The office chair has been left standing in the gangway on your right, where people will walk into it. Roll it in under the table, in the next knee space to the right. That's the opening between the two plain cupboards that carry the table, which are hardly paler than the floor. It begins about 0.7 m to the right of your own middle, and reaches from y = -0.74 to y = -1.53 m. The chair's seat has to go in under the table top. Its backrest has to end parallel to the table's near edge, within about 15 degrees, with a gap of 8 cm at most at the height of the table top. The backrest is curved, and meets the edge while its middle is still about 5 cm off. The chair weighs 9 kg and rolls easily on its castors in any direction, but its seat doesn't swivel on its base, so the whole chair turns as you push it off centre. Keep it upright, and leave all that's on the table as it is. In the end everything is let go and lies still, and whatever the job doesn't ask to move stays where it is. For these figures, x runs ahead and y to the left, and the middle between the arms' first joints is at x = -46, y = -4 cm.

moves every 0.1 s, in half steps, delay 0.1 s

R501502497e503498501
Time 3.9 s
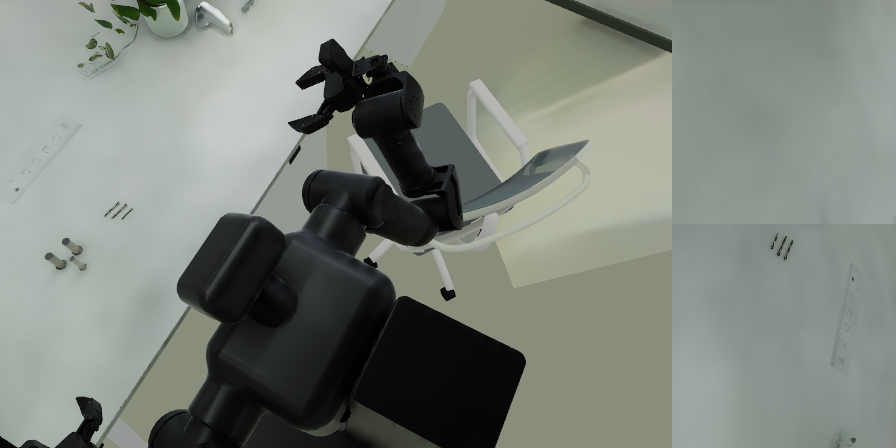C567 R469752434419559509512502599108e547764373 L352792272442561555568498573108e465771212

R501510494498494497500e509494499
R504522488496488491500e519486499
R507536481494484487500e529478497
R510546472490478485500e539470493
R517554465487476484500e546460493
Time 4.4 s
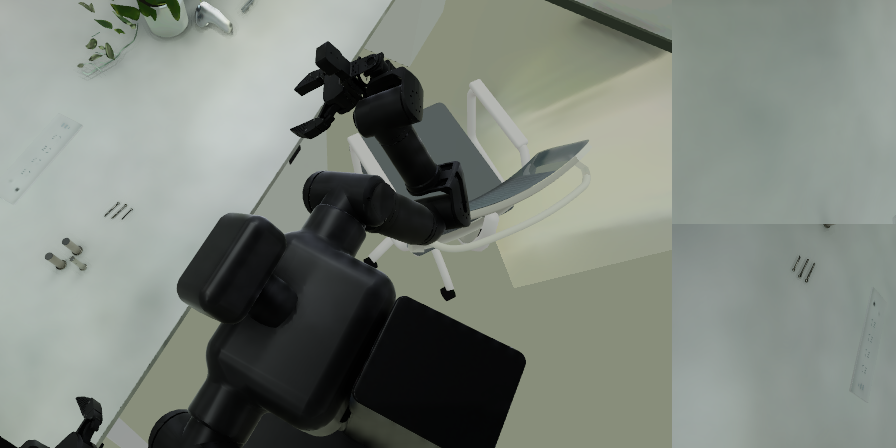C567 R470757431423563499503504600108e551761372 L352792272442561555568498573108e465771212

R523560458486472483500e552452495
R533564452482470481500e555442497
R540562445478468481500e556432501
R547560440475466483500e554424502
R553554436470468487500e551416504
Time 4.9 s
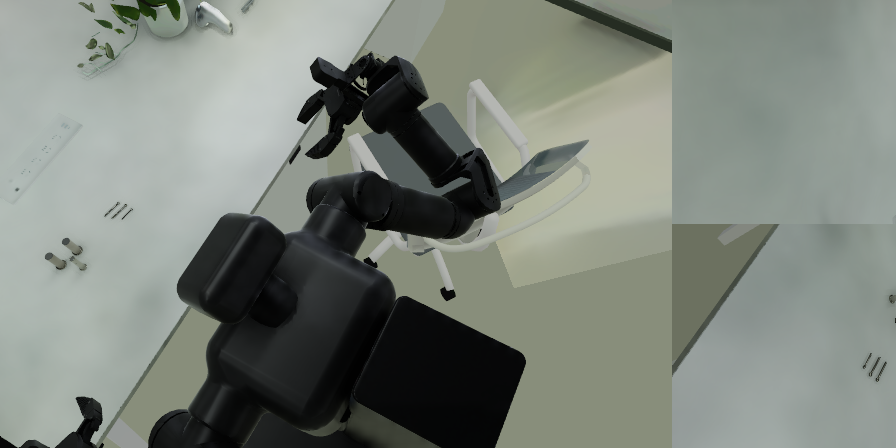C567 R476771419436571470477520595108e564747372 L352792272442561555568498573108e465771212

R561546433466472489500e548408507
R567538439467476491500e542402508
R571528444465480494500e534396516
R572518450465486497500e525394519
R573508461466494496500e516394523
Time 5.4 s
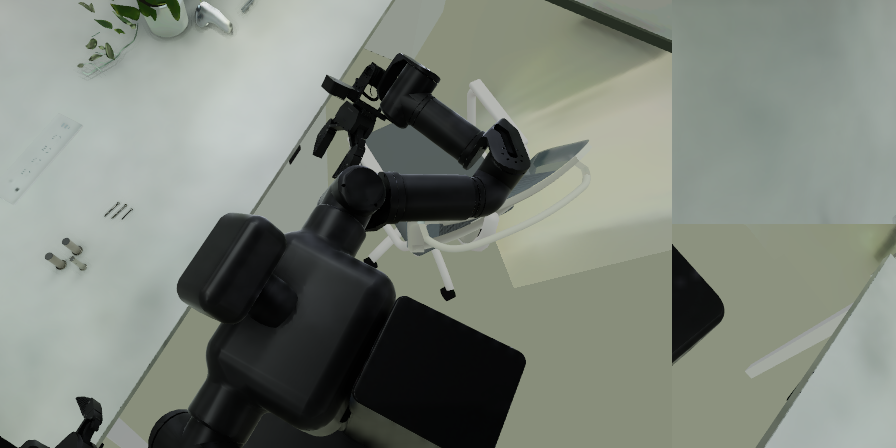C567 R490778403450559437457546578108e574724375 L352792272442561555568498573108e465771212

R572502474469500497500e504394528
R572498488472506497500e496396534
R572496503476512497500e487400538
R572496517482516495500e477406542
R572496529488520493500e469414544
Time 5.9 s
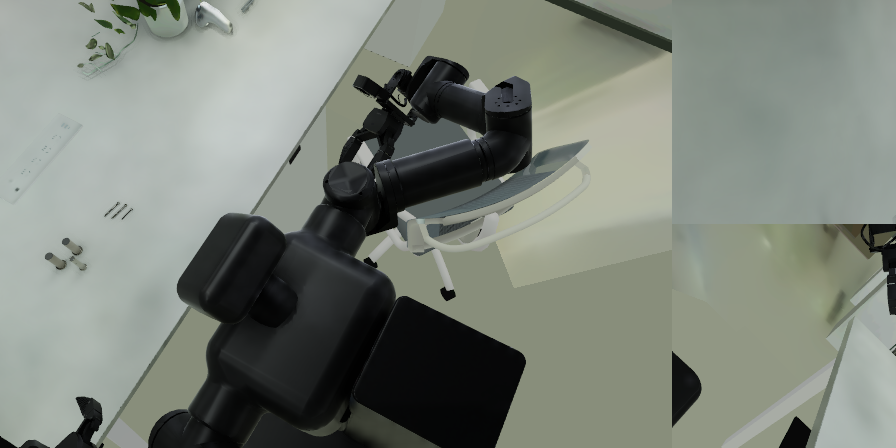C567 R505776400446541427458562566108e574699383 L352792272442561555568498573108e465771212

R573500541494522492500e464424543
R576502550501522487500e459434547
R581504557506520484500e454444547
R583504560511518483500e453452545
R584504562515516483500e452462544
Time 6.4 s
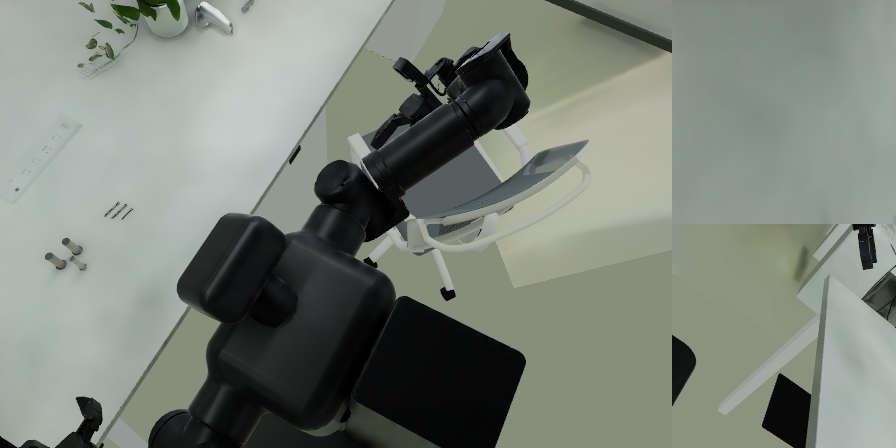C567 R522775413435545439475563573108e564682394 L352792272442561555568498573108e465771212

R586502561517512479500e453470541
R585500559519508478500e456476539
R578496556522504478500e458484535
R572494551520500480500e463488532
R564492546517498479500e467494527
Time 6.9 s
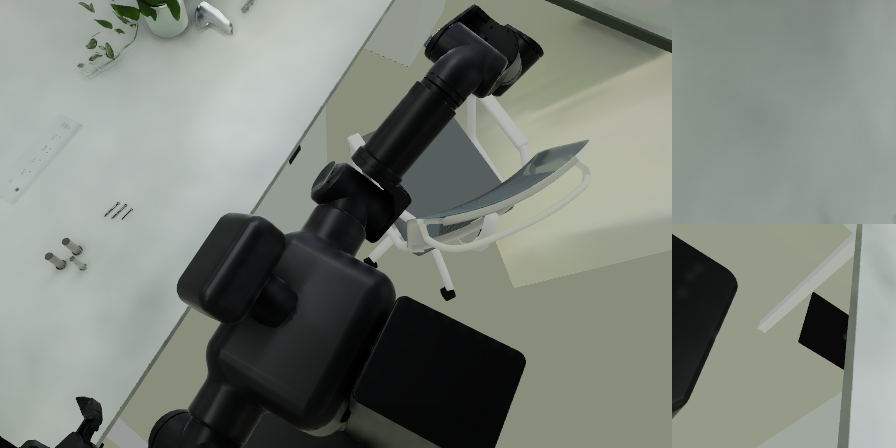C567 R541774429438564454490551585108e554676403 L352792272442561555568498573108e465771212

R557492539515496483500e472496523
R547490534514496486500e477500520
R538492525510496486500e481500515
R528494517508496490500e486500512
R517496511504498495500e493502507
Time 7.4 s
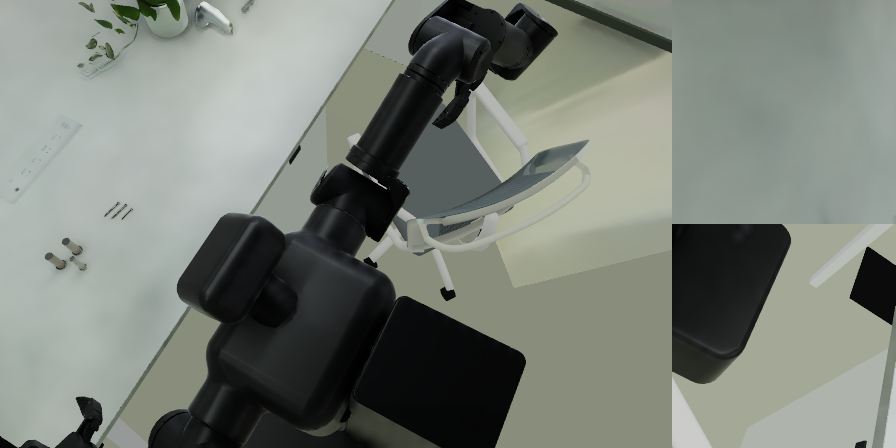C567 R552771438448577462493541591108e548675408 L352792272442561555568498573108e465771212

R508500502e497500502
hold
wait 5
R502500499500502500500e499496498
R505496497500512500500e501490494
R511492491500526500500e501478487
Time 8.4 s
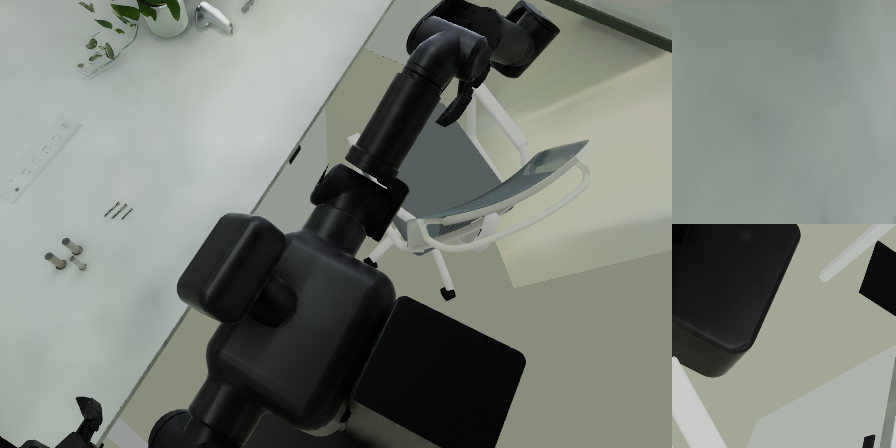C567 R554771439449578463495540592108e547675408 L352792272442561555568498573108e465771212

R521488484499540498500e499468481
R529484478499552498500e498460475
R540482473498564497500e499452469
R550480467499574496500e494446463
R559476458501582494500e491442458
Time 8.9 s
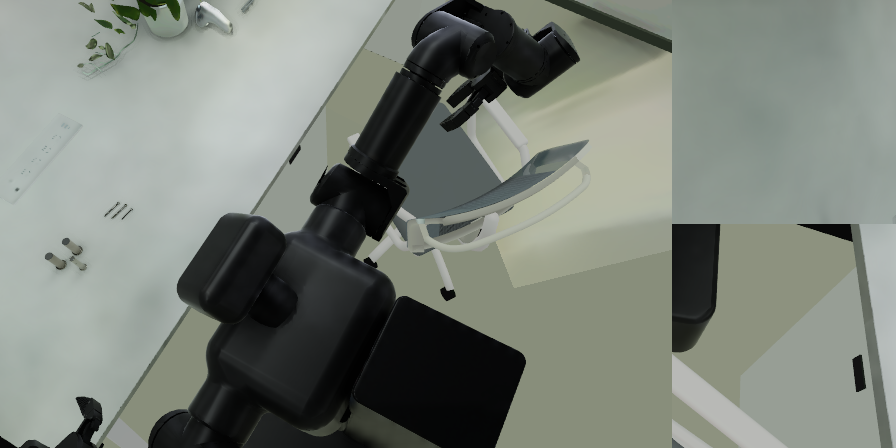C567 R560768436440579489535539585108e547666403 L352792272442561555568498573108e465771212

R569472445500590493500e488440453
R576472433501596494500e485438448
R574472420502602496500e481440446
R569474406501604497500e477442443
R559476391502604499500e473444441
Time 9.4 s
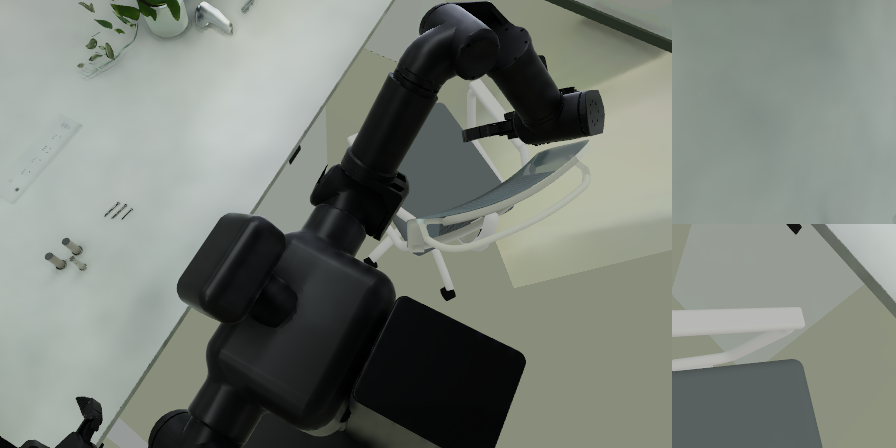C567 R579762420456582537589535529108e543652391 L352792272442561555568498573108e465771212

R543480385504602502500e470448441
R522486382504598507500e468454442
R501494386506590508500e468460444
R485500395507584510500e467464447
R470506412506574513500e471470452
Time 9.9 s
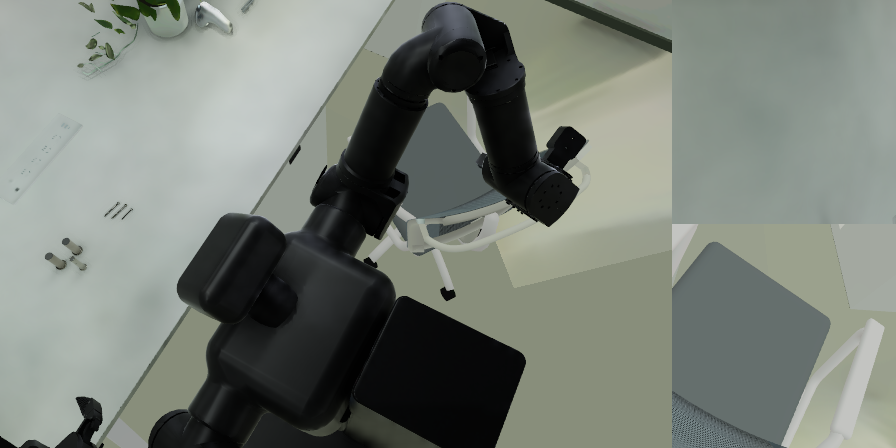C567 R587758392499580561579538452108e536640377 L352792272442561555568498573108e465771212

R462508429507562514500e473476460
R462510446507550514500e478482467
R468508463505538511500e483488475
R479504483503522505500e487492484
R489502495503508501500e496496493
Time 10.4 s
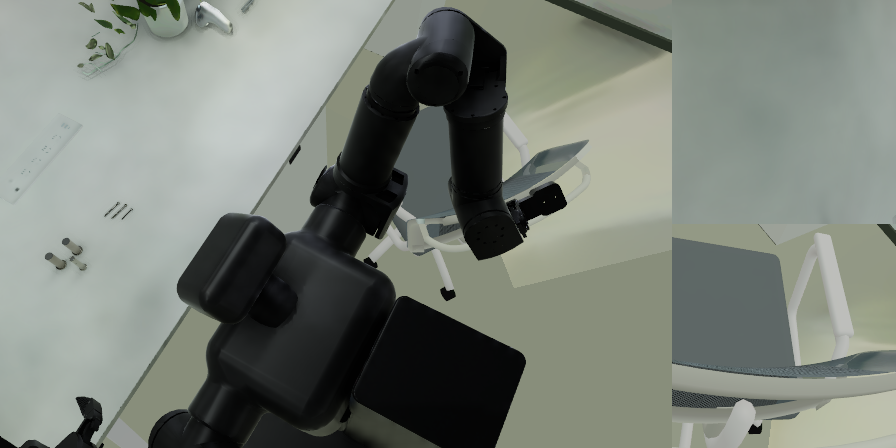C567 R580761377519578560546547424108e531635368 L352792272442561555568498573108e465771212

hold
hold
hold
hold
hold
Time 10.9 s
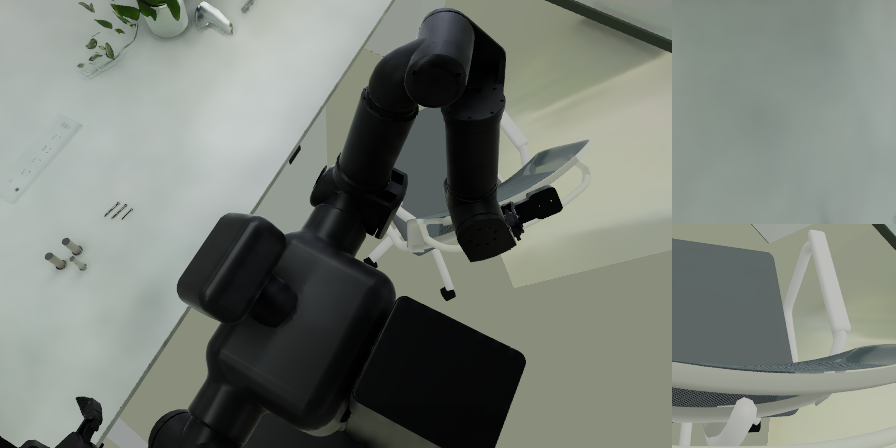C567 R579761377520578560544547424108e531635367 L352792272442561555568498573108e465771212

hold
hold
R499510503500502500473
R499522506502504499473
R495530511502502499476
R494520506501502502488
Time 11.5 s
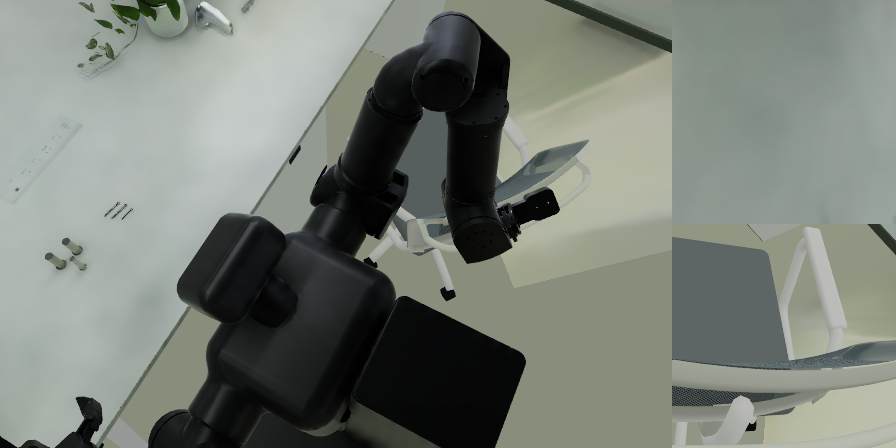C567 R579763377522577560543547423088e533636366 L352792272442561555568498573108e465771212

R494520506501502502500
R497524509502502499500e528510474
R492530513502502499500e535514470
R492520513
R491522511503502501500
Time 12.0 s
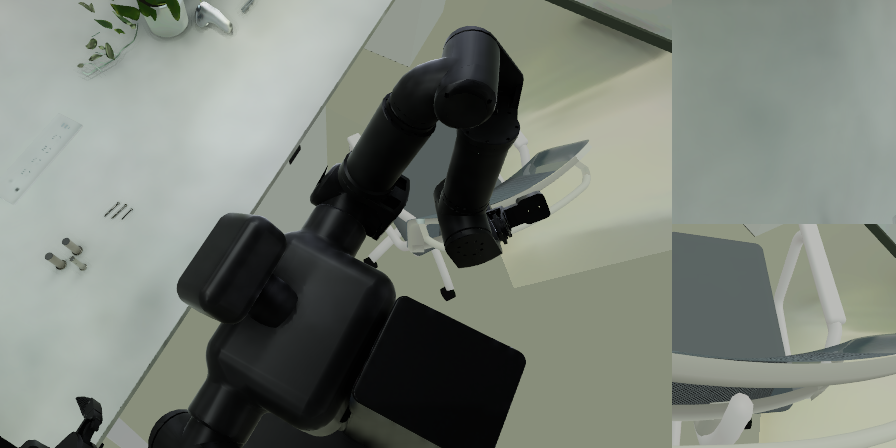C567 R579769379524576560542548423081e540639362 L352792272442561555568498573108e465771212

R493524512
R489530512502502499500
R492526510
R488526511501502502500e532522476
R492526510e533524473
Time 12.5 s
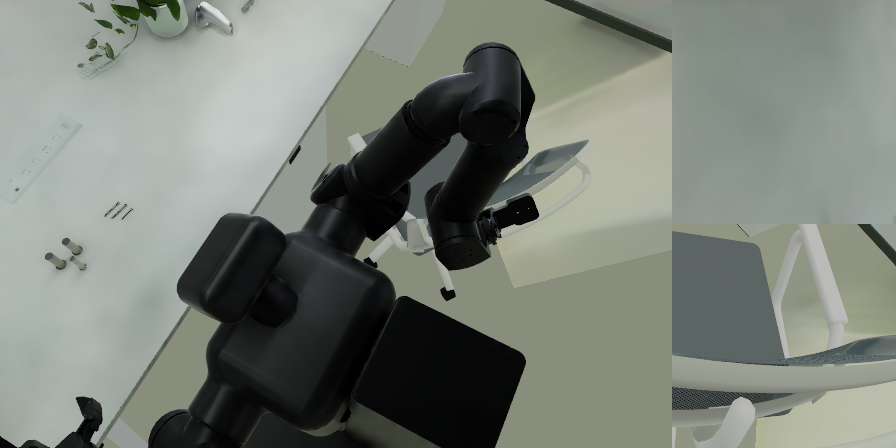C567 R577775382527575561542548423081e548644358 L352792272442561555568498573108e465771212

R491526516
R490528514503502501500
R488528515
R486528512
R491524511
